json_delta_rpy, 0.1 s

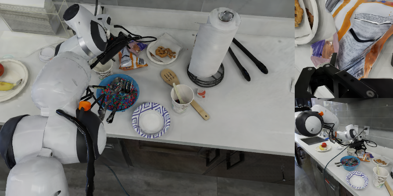R 824 -71 37, 21 -39 -90, -46 77 -44, 88. Camera 167 -207 873, 46 2 -89, 2 -100 -1

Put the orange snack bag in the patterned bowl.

{}
